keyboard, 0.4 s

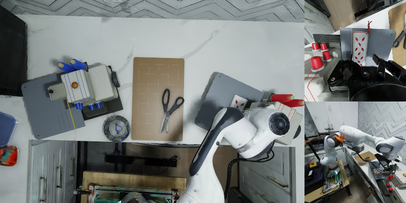R 369 1004 -41, -1 100 0, -91 -1 41, 77. Camera 1147, 0 100 3, 100 0 0

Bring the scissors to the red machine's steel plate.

> a91 f11 w33 q1
